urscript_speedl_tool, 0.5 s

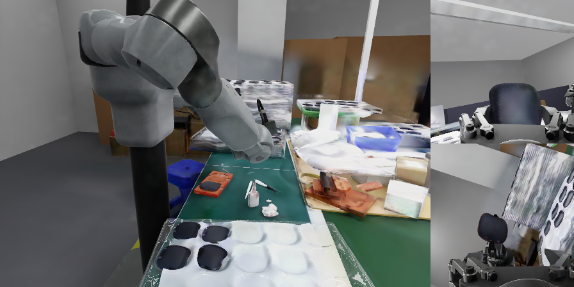R 87 189 919, -4 -4 100, 35 94 5, 89. L 77 144 1080, 62 -23 -75, -73 18 -66, 74. Camera 473, 0 31 95, 100 0 0

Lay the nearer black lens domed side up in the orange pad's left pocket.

speedl(in_tool([0.059, -0.068, 0.046, 0.33, 0.20, 0.36]), a=5) # right
rq_move(0) # right
speedl(in_tool([0.006, 0.046, 0.127, -0.13, 0.36, 0.12]), a=5) # left
rq_move(74) # left
